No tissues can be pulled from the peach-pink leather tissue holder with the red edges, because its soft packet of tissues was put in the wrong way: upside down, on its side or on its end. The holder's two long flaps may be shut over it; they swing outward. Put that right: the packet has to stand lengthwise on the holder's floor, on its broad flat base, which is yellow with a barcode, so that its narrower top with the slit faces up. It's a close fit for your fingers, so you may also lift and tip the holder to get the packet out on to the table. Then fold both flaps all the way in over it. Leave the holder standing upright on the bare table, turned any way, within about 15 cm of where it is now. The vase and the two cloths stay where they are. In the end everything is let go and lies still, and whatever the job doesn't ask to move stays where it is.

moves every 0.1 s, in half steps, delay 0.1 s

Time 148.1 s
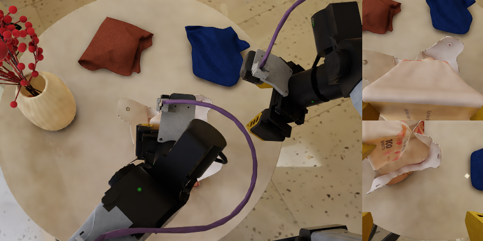C569 R533653314439579507524511596084 L497658305508571570599503485075

R472458503526462533500 L526430512511590486500
R470458502525466535500 L532432509516596479500
R469460500524470537500 L536428506522600473500
R469462497523474538500 L536424499529602466500
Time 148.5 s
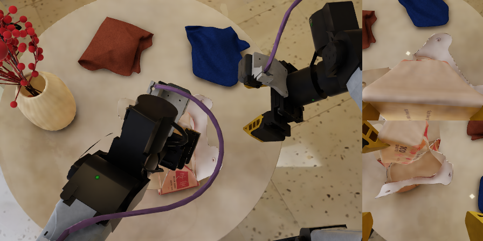C569 R529652313428570498507510599084 L495658308533574558587500451075

R468466494522476540500 L536422495532604461500
R469472490519478541500 L534426488535604456500
R468478487518478540500 L531432484535602451500
R468478487516478538500 L526432478537602450500
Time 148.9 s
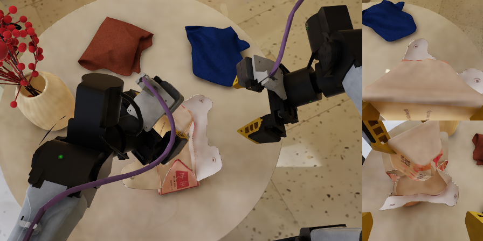C569 R524650311419558493496507600084 L495657308564565541559493419075

R466478486516478541500 L520430472537600445500
R475478491515484533500 L519432470531576455500
R483480494514490523500 L518438464522550465500
R488478497514494516500 L516438463515528472500
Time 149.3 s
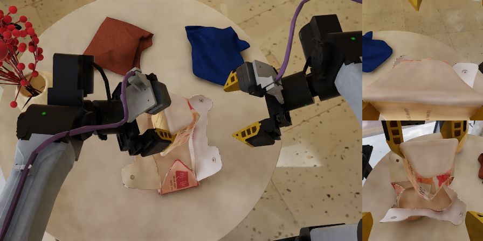C569 R521650310413547488488504599084 L496655308584551519525496403075

R492480497511496512500 L512440474511516476500
R494482498512496510500 L508444484508510479500
R494484498511496509500 L506446487506508483500
R495486497510498506500 L503452488505504484500
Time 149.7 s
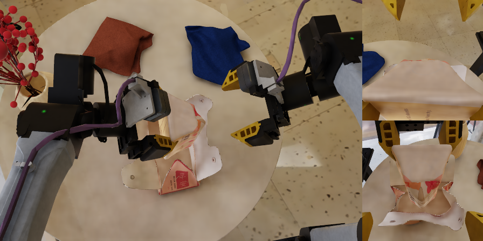C569 R521649310411545488487502599084 L497653307587547516519498402075

R497488498507498504500 L502462489503504488500
R498492499506498502500 L502476489502502489500
R500492500506500502500 L503486492500502493500
R500492500 L502494497
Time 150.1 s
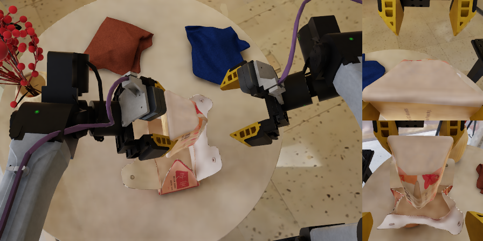C569 R520649309411543487486500599084 L497648305590542515517499401075

R500492500
R500496500
L499504502
L499504502
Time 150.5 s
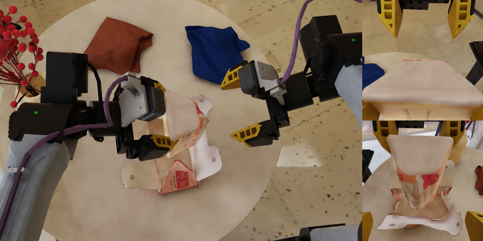C569 R520648309411543488486499599084 L497647305590541515517499401075

L499504502
L499504502
L499504502
L499504502
L499504502
L499504502
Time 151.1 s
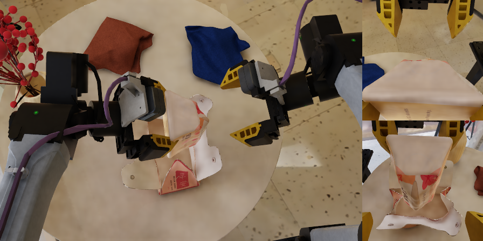C569 R520648309411543489486498599084 L497647305590541515517499401075

L499504502
L499504502
L499504502
L500504500
R483510497498498506500
R465518492497498512500
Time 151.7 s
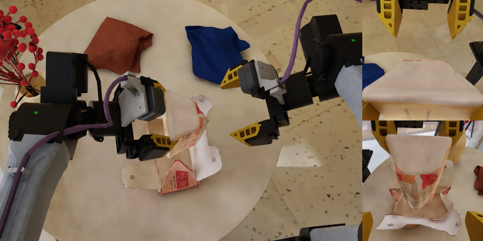C569 R520648309410543488486498599084 L497647305590541515517498401075

R452522491497498517500
R448516496497502519500
R461504509501504517500
R467500515502504515500
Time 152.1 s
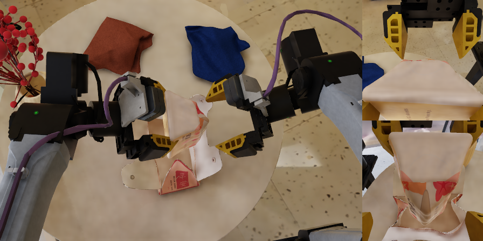C569 R512654305408537485484503599084 L497648305590541515517498401075

R469498518503504514500
R469502511501502513500
R477496509502502511500
R481492512506502509495
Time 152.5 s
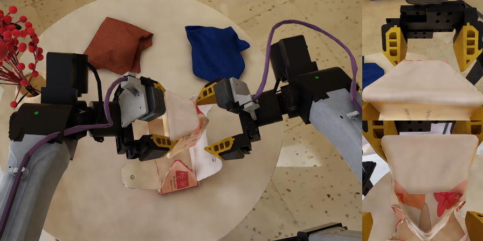C569 R508655305407532485485504599084 L497648305590541515517498401075

R483492513506502506495
R480494509507500504495
R483496508505500503500
R485498509505502503493
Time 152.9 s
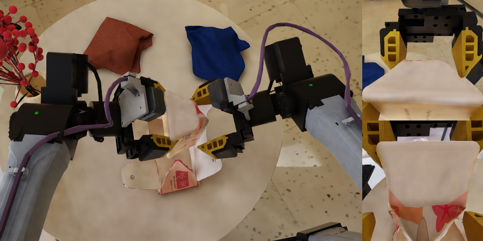C569 R506655305406531485485503599078 L497648305590541515517498401075

R486498508505502503493
R490498508506502502493
R492496509506502502493
R495496508507502500493
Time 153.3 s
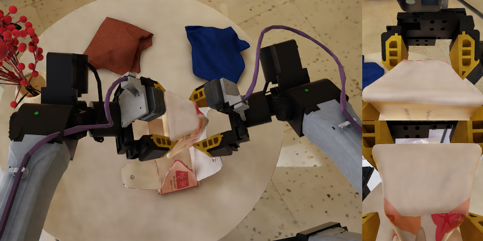C569 R504655305406530485486504599068 L497648305590541515517498401075

R496498507507500500493
R497498505506500499493
R497498505506500499493
R496498502504500500493
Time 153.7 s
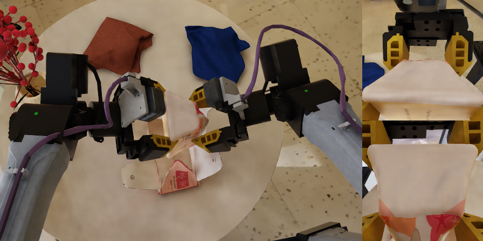C569 R504655306406530487486502599058 L497648305590541515517498401075

R497498501503500499493
R497498501502500501493
R498498499502500501493
R498498499502498501493
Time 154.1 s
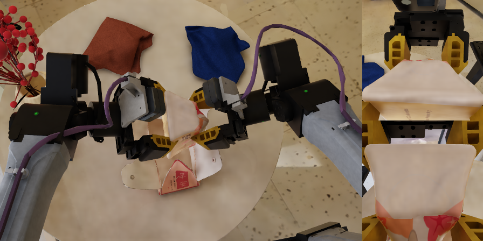C569 R504655306406530487487502599051 L497648305590541515517498401075

R498498499502498501493
R498498499502498501495
R498498499502498501495 L499500502500500500514
R498498499502498501506 L497500501
